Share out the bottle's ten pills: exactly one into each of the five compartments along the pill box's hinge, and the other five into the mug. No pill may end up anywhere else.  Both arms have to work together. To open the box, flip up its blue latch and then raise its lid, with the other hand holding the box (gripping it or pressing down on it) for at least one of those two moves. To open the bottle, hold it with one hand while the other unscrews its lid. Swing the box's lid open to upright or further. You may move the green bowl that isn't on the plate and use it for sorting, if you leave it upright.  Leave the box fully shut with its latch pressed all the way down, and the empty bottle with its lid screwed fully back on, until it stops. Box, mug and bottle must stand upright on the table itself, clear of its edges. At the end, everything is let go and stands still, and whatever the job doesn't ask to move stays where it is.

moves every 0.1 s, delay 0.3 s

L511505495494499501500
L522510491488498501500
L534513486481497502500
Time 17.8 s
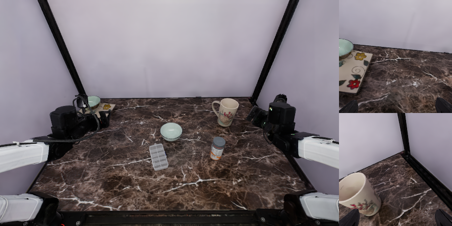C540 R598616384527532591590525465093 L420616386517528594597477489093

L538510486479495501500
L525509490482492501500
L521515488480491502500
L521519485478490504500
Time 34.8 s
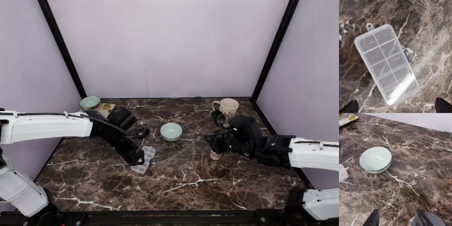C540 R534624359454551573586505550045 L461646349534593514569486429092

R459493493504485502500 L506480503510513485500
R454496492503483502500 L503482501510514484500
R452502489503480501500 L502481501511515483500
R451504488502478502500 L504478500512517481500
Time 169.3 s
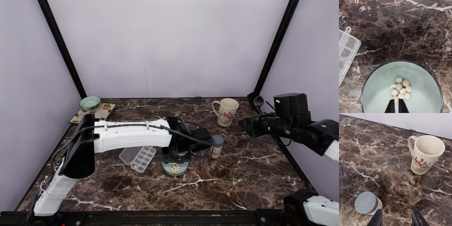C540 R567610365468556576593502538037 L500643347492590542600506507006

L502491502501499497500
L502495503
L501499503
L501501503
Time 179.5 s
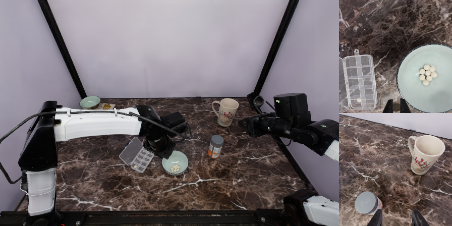C540 R567610365468556576593502538037 L487638349506594533586512450010

L485494499496534499500
L485494499496534499500
L485494499496535499500
L485493499496535499500
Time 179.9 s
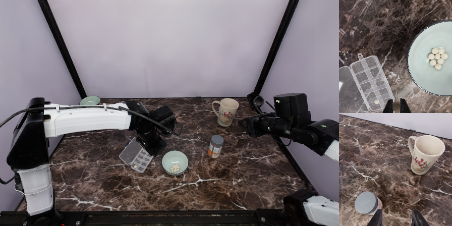C540 R567610365468556576593502538037 L481638351510596524568511428010

L483497497495535500500
L481500496494535501500
L478503494493535502500
L476505493493534502500
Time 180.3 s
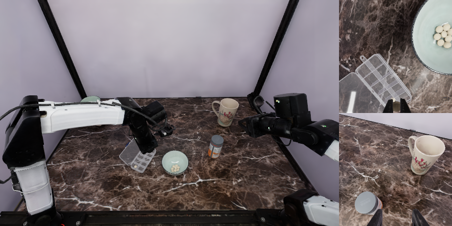C540 R567610365468556576593502538037 L475640353512598517546510412010

L476513493493531502500
L477519492493528501500
L483517492494522500500
L490517493495515498500
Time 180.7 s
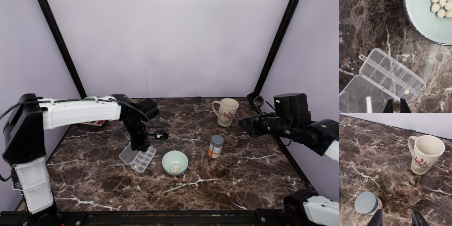C540 R567610365468556576593502538037 L468642355511599508519506402010

L498515494497510496500
L500516495498506496500
L502515495498505496500
L503512497499503495500
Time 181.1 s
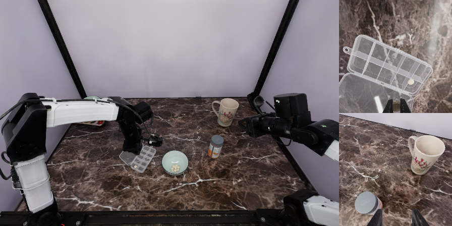C540 R567610365468556576593502538037 L461647355507600502502502400010

L503511498498502495500
L503512497498502496500
L504512496498502496500
L504513495498502496500
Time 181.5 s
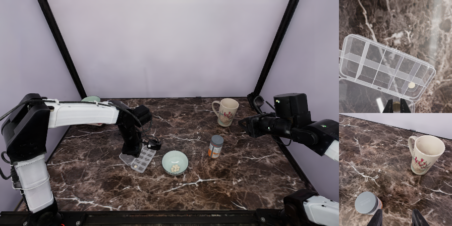C540 R567610365468556576593502538037 L460651354508600501499502400010

L504512494497502497500
L504509495497502497500
L505506495497502497500
L504505495497502497500
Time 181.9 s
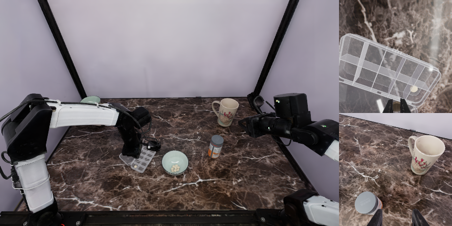C540 R567610365468556576593502538037 L460654355508600502499502400010

L504504495497502497500
L504503495498502497500
L503503495498501497500
L502503496
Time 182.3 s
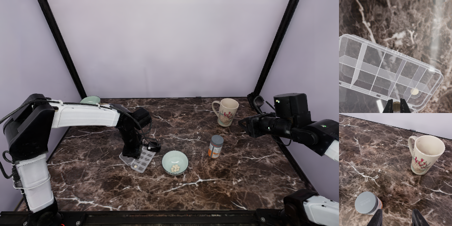C540 R567610365468556576593502538037 L460655355508600502498502400010

L501501497
hold
hold
hold
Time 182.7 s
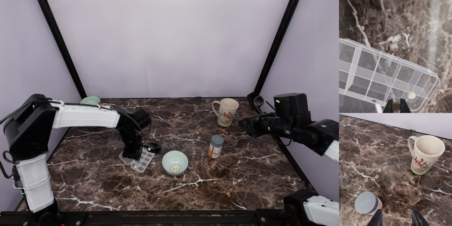C540 R567610365468556576593502538037 L461656353510599500497500400010

L500498501
L499498501
L500498501
L500498501
L500498501
L500498501
L500498501
L500498501
hold
hold
L500498501
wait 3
L500498501500500500508
L500498501500500500508
L500498501500500500506
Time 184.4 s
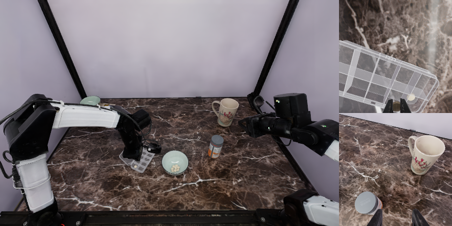C540 R567610365468556576593502538037 L461656353511599499497499400010

L501498501
L501498501
hold
L502483500502498498500
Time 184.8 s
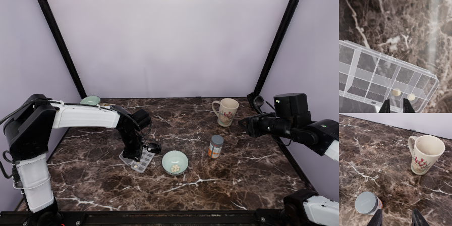C540 R567610365468556576593502538037 L461656353511599499497500400017

L504467500503497497500
L511458498504489496500
L517455497504482495500
L520464492502476496500
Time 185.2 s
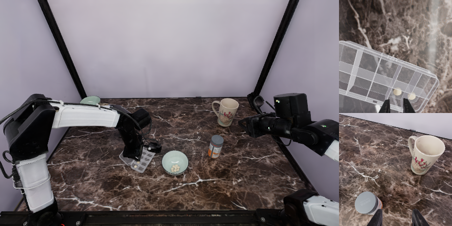C540 R567610365468556576593502538037 L462654354512599500497500400017

L521472488500474497500
L521481488500472497500
L522485490500470497500
L524492491501469497500
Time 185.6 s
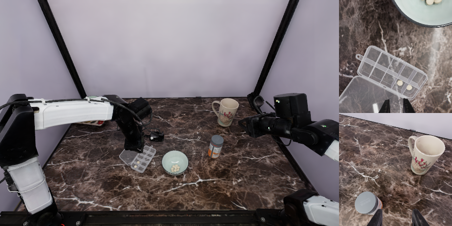C540 R567610365468556576593502538037 L467641354517598507511505401017

L526496493501469497500
L527500494502469497500
L528505496502469497500
L529509497502469497500
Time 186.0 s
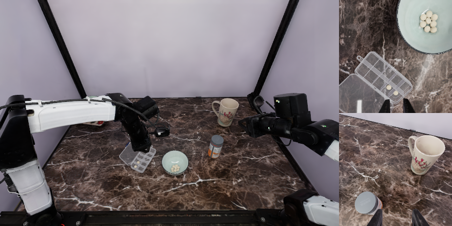C540 R567610365468556576593502538037 L473636351518598511535504406017

L530511497503468497500
L532510498504468496500
L533509499505468495500
L534510500505468495500
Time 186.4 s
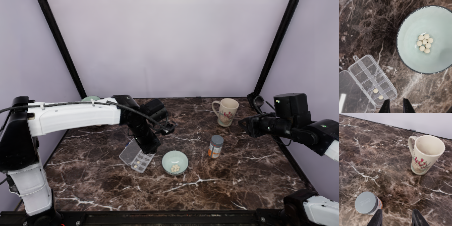C540 R567610365468556576593502538037 L480634348518597517557504418017

L534513500505468495500
L535519499505469495500
L534524497505470496500
L529525497505474497500
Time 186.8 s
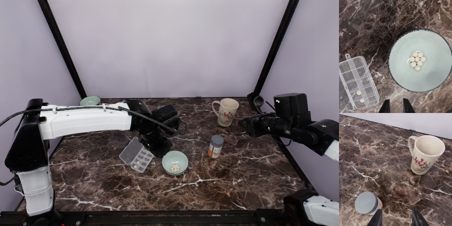C540 R567610365468556576593502538037 L489634346516596524577503436017

L526524499505477497500
L516518501504483498500
L510512503504488499500
L505509504504493499500
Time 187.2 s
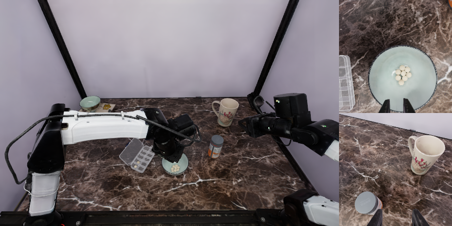C540 R567610365468556576593502538037 L499639344513594530590502456017

L504508503504496500500
L504510502503497501500
L504510501503498501500
L504510501502498501500
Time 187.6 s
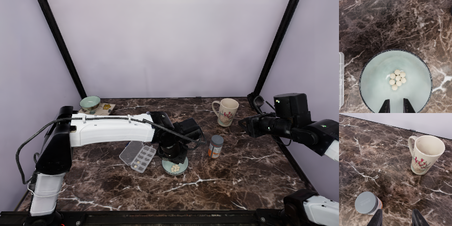C540 R567610365468556576593502538037 L501640344512594532594500465017

L504508500
L502504500
hold
hold
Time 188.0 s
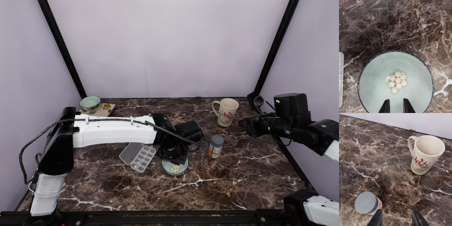C540 R567610365468556576593502538037 L501642344510593534595502467017

hold
hold
hold
L501508506
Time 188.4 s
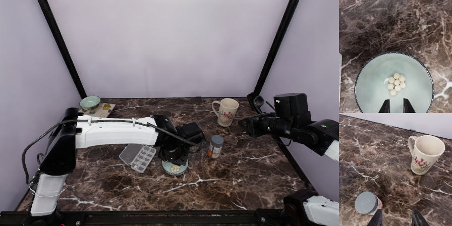C540 R567610365468556576593502538037 L502643345510593535595502468017

L503516512
L504525515
L503533515
L500527512
L499525508
L500522506
L499521505
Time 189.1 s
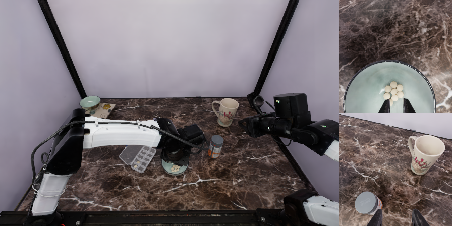C540 R567610365468556576593502538037 L504648347511593536595501469017

L497523504499502502500
L496521503499502502500
L496517503
L496515503
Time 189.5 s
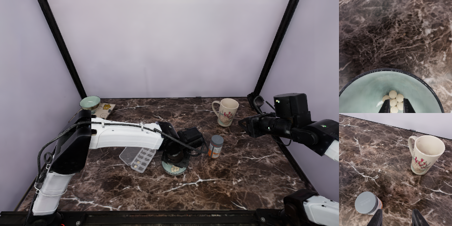C540 R567610365468556576593502538037 L505653348511593536595501469017

L496514503
L495514501
L494514499499502502500
L493513498499502503500
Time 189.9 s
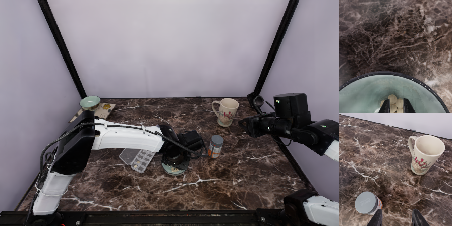C540 R567610365468556576593502538037 L505656348512592536595501468017

L493512498499501502500
L494508500
L495507500
L496505501
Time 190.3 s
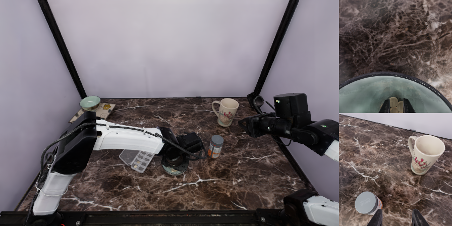C540 R567610365468556576593502538037 L504658348511593536595501468017

L495505501
L495505500
L495505500
L495504500
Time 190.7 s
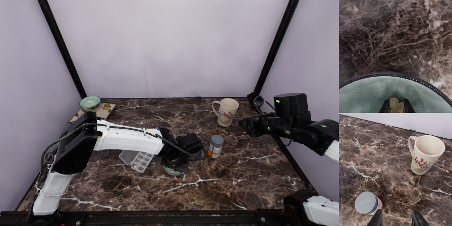C540 R567610365468556576593502538037 L504659348511592536595501468017

L495504500
L495503499498501502500
L495503498498501502500
L495503497498501502500
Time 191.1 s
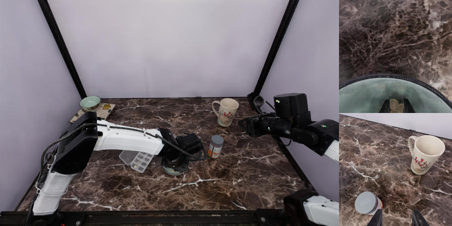C540 R567610365468556576593502538037 L504659348512592537595500468017

L495503498
L495503497498501502491
L495503497498500502491
L495503497498500502494
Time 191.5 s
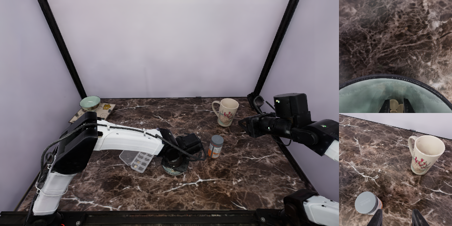C540 R567610365468556576593502538037 L504659348512592537595501467017

L494503497498500503500
L494503497498500503500
L495503497
L496494499
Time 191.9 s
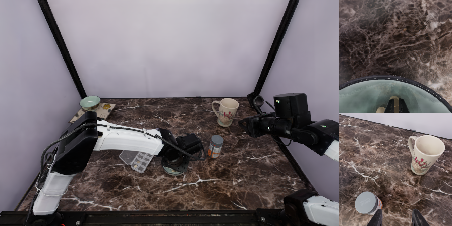C540 R567610365468556576593502538037 L505659348513592537594500467007

L496485500
L496469499498503502500
L499453499498505501500
L503445497499512499500
L507440496500519496500
L508443494500522495500
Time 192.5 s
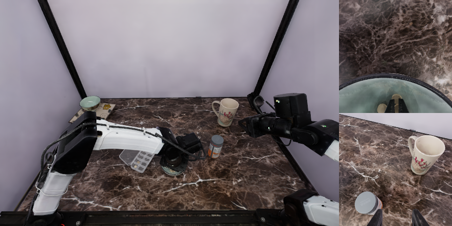C540 R567610365468556576593502538037 L502658347508594534594505466007

L509446495500522494500
L511457498501515493500
L513465501502510493500
L514470503503505492500
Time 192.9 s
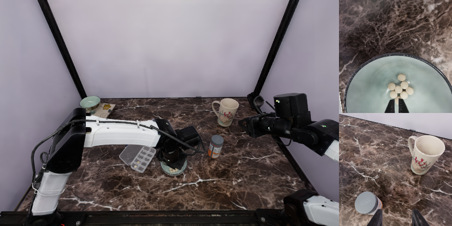C540 R567610365468556576593502538037 L499650345507596528587508452007

L515471505503503491500
L516471506504501490500
L517471506504500490500
L515472506504500490500
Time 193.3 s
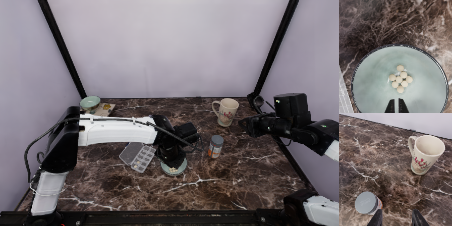C540 R567610365468556576593502538037 L498647343508596525582508443007

L512478504503500492500
L507489502502500495500
L505498501
L503504501
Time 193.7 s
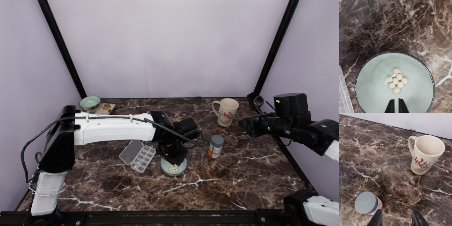C540 R567610365468556576593502538037 L501642344513595527582505443007

L501505501
L500505501
L500506500
L499506499
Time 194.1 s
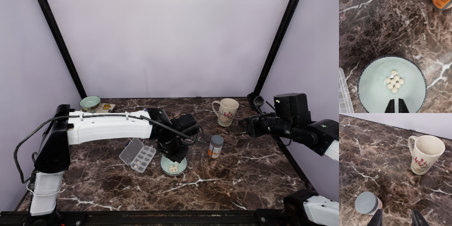C540 R567610365468556576593502538037 L502639345517594529582502443007

L499506499
L498506499
L498506499
L498506499
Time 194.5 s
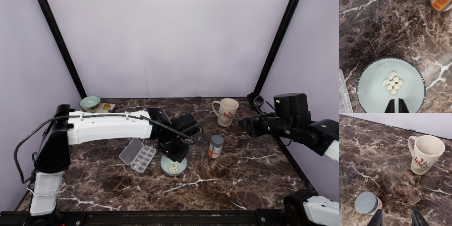C540 R567610365468556576593502538037 L503638345518594529582502443007

L498506499
L498506500
L498506500
L498506499
L498505499
L499504499
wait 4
